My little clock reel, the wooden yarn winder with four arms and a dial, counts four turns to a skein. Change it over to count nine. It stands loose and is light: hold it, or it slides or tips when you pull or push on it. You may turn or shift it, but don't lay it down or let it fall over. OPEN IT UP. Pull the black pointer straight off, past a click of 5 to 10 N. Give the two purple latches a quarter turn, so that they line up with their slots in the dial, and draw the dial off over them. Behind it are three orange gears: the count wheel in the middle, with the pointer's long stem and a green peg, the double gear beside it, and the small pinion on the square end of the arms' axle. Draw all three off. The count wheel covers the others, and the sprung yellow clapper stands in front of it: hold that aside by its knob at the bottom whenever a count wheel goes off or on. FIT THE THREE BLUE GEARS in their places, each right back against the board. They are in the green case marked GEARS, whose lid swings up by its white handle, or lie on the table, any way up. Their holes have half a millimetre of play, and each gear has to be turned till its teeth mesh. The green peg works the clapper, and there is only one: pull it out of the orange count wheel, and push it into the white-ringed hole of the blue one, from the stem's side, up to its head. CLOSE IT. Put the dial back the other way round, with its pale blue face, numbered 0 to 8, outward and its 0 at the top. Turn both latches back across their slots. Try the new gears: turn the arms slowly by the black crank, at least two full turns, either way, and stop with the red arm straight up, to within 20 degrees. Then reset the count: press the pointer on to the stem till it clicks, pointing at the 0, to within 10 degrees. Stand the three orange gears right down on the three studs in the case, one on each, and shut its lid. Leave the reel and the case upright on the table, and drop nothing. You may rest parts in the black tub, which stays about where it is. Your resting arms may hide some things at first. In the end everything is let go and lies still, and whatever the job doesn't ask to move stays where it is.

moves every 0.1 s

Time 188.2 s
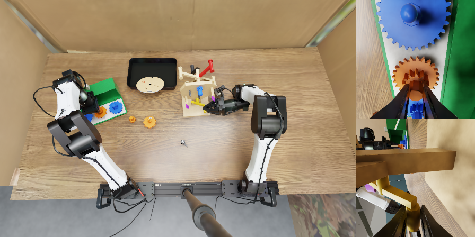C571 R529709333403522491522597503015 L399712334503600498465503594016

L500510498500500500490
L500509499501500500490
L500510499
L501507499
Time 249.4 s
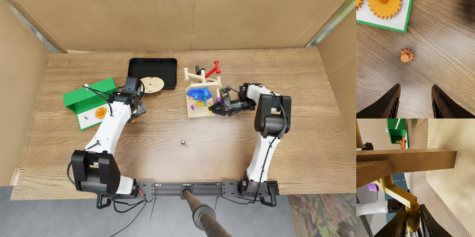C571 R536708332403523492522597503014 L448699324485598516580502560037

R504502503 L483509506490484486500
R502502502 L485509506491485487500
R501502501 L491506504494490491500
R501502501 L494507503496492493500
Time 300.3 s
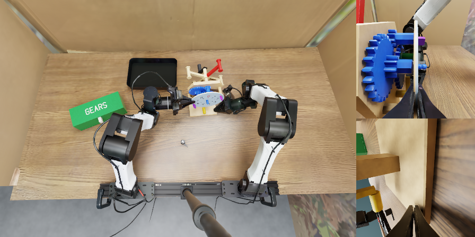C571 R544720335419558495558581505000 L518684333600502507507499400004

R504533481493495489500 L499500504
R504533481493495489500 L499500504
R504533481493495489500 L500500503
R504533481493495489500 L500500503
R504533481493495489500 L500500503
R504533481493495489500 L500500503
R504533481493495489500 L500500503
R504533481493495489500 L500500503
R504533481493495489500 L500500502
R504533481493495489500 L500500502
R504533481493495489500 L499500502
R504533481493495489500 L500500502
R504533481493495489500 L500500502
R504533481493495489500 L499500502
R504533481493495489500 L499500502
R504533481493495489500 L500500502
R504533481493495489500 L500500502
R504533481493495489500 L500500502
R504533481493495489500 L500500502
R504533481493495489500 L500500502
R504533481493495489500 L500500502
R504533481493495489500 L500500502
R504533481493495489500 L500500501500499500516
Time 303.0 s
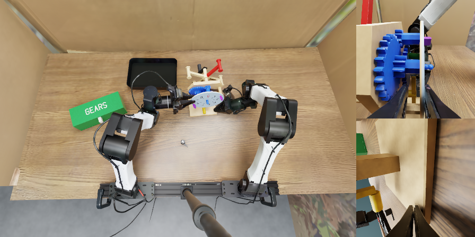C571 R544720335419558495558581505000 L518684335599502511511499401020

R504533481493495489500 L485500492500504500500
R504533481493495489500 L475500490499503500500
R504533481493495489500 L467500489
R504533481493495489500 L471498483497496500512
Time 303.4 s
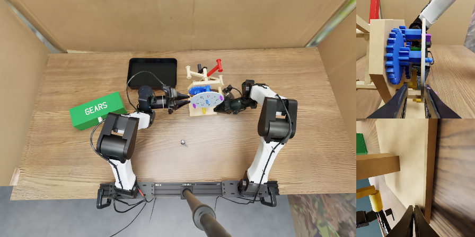C571 R544720336419558495558582506000 L513685335599502510510498401020

R504533481493495489500 L479493478496490500512
R504533481493495489500 L495487470496487499505
R504533481493495489500 L504486470495484498500
R504533481493495489500 L510491472493481498500
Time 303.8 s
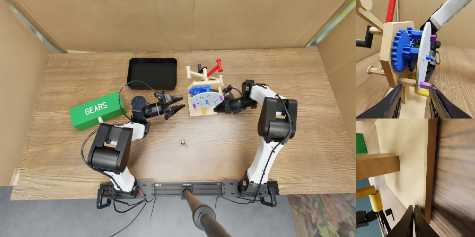C571 R544720336419558495558582506000 L506683330595503531531494405031

R504533481493495489500 L512495475491480497500
R504533481493495489500 L512495479492478496500
R504533481493495489500 L511495482492477495500
R504533481493495489500 L511495485492476495500
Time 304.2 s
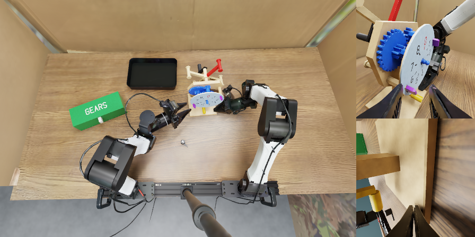C571 R544720336419558495558582506000 L512683325586504551552486415031

R504533481493495489500 L510495487493475494500
R504533481493495489500 L510495490493474493500
R504533481493495489500 L509496492493474492500
R504533481493495489500 L508494494494473491500
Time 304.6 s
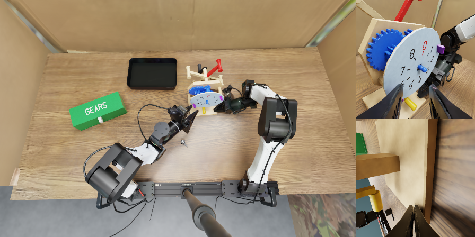C571 R544720336419558495558582506000 L518682323573504569568480429031

R504533481493495489500 L508492495495473491500
R504533481493495489500 L511491498495473490500
R504533481493495489500 L515490502496473489500
R504533481493495489500 L518495502495473490500
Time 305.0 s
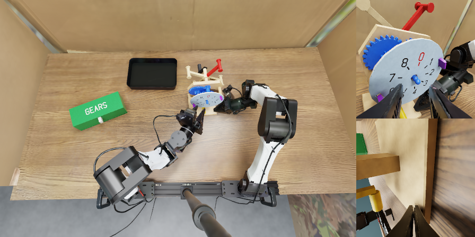C571 R544720336419558495558582505000 L525678322549501587583470454031

R504533481493495489500 L518499500495474490500
R504533481493495489500 L520497499496474490500
R504533481493495489500 L522498498497475490500
R504533481493495489500 L525498497497476490500
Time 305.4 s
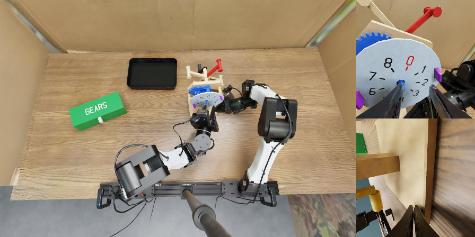C571 R544720336419558495558582505000 L534677324523501597589461479031

R504533481493495489500 L523499496498478491500
R504533481493495489500 L517499495498483493500
R504533481493495489500 L514500494499487494500
R504533481493495489500 L515500493499490495500
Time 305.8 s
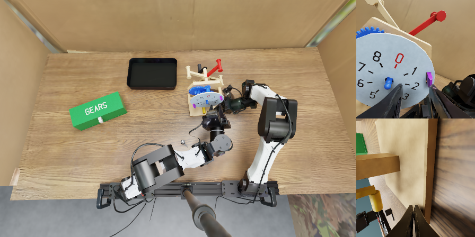C571 R544720336419558495558582505000 L540676325501501600589454499031

R504533481493495489500 L518502493499493496500
R504533481493495489500 L517502492499496497500
R504533481493495489500 L515502493500498498500
R504533481493495489500 L513502495500500498500
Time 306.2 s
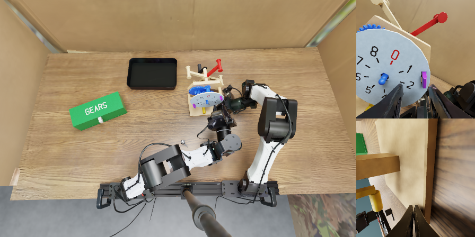C571 R544720336419558495558582505000 L542676325491501600587451508031

R504533481493495489500 L513503498500501500500
R504533481493495489500 L514502500
R504533481493495489500 L514502502500503500500
R504533481493495489500 L512503500499504500500
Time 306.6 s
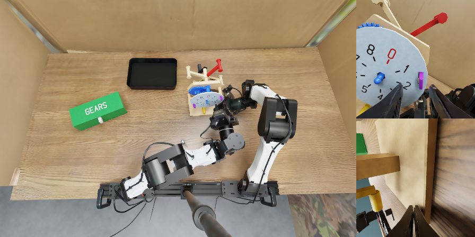C571 R544720336419558495558582505000 L544676326488501599586450511031

R504533481493495489500 L511503498499505501500
R504533481493495489500 L510502497500505500500
R504533481493495489500 L510501497500505500500
R504533481493495489500 L510501497500505500500
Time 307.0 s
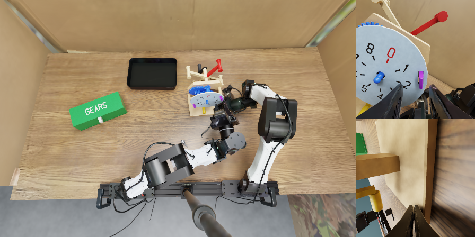C571 R544720336419558495558582505000 L544676326487501599586450512031

R504533481493495489500 L510502497500506500500
R504533481493495489500 L509502498500505500500
R504533481493495489500 L507502498500504500500
R504533481493495489500 L507502498500504500500
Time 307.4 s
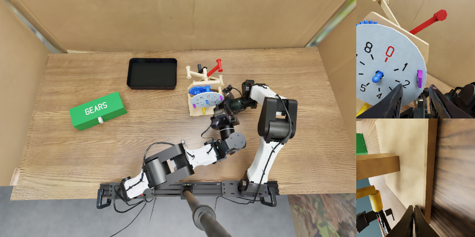C571 R544720336419558495558582505000 L545676326488501599586450511031

R504533481493495489500 L506501498500503500500
R504533481493495489500 L504501498
R504533481493495489500 L503501498
R504533481493495489500 L501500499
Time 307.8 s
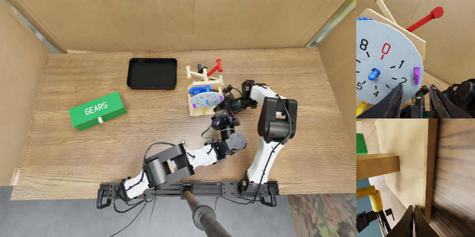C571 R544720336419558495558582505000 L546677326491501600586450509031

R504533481493495489500
R504533481493495489500
R504533481493495489500
R504533481493495489500 L499500503500501500484
R504533481493495489500 L500499505500502499484
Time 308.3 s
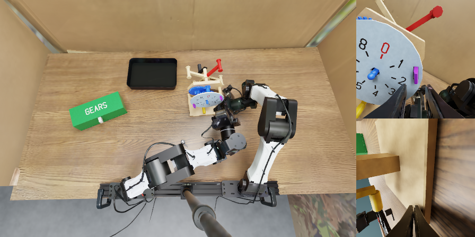C571 R544720336419558495558582505000 L546677326492501600586450508020

R504533481493495489500 L499499508499502499491
R504533481493495489500 L498499510
R504533481493495489500 L497497511
R504533481493495489500 L495494513
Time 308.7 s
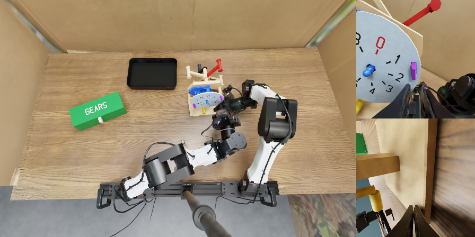C571 R544720336419558495558582505000 L548678326495503600587451506014

R504533481493495489500 L495494515
R504533481493495489500 L495495514
R504533481493495489500 L495496514
R504533481493495489500 L495498515
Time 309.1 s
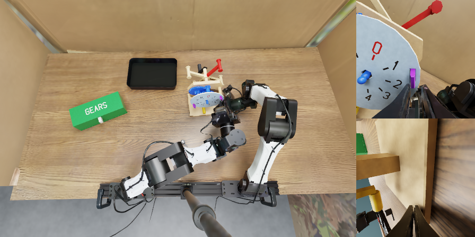C571 R544720336419558495558582505000 L547677329495502600586449506014

R504533481493495489500 L496498514
R504533481493495489500 L496499513
R504533481493495489500 L496499513
R504533481493495489500 L496498513
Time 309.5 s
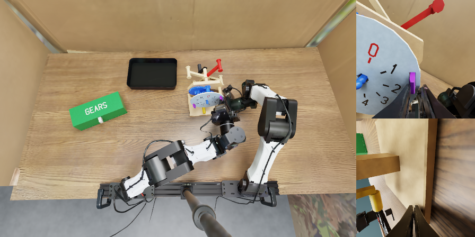C571 R544720336419558495558582505000 L547677331495502600586450506014

R504533481493495489500 L495498513
R504533481493495489500 L495498512
R504533481493495489500 L496498511
R504533481493495489500 L496498509
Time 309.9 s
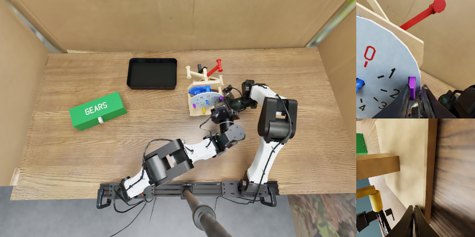C571 R544720336419558495558582505000 L547677333495502600586449506014

R504533481493495489500 L496498508
R504533481493495489500 L496498507
R504533481493495489500 L496498507
R504533481493495489500 L496498507
R504533481493495489500 L496498506
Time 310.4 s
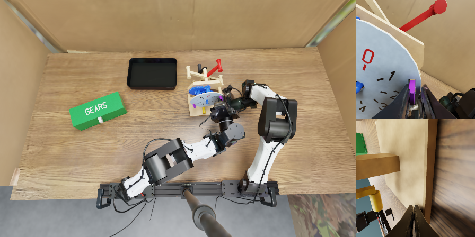C571 R544720336419558495558582505000 L547677334494502600586449506014

R504533481493495489500 L497500504
R504533481493495489500 L498500503
R504533481493495489500 L498500503
R504533481493495489500 L498500503
R504533481493495489500 L500500500
R504533481493495489500
R504533481493495489500 L500500499
R504533481493495489500 L500500498
R504533481493495489500 L500500497
R504533481493495489500 L500500497
R504533481493495489500 L498501496
R504533481493495489500 L496501495
R504533481493495489500 L496501495501500500495
